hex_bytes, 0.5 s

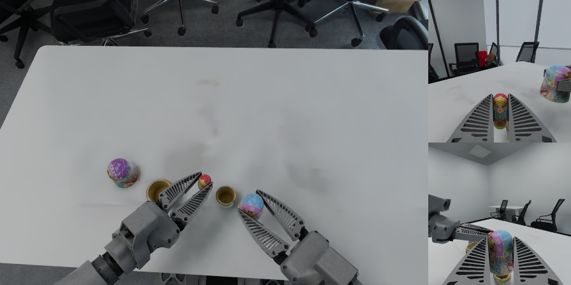R 61 547 118, -68 11 73, 73 1 68, 49. L -47 582 179, 65 26 71, 74 0 -67, 29. Camera 745, -3 90 44, 100 3 0

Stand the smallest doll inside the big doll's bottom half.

71D7FC974800800800A7273E5B962686C80F7EAD05
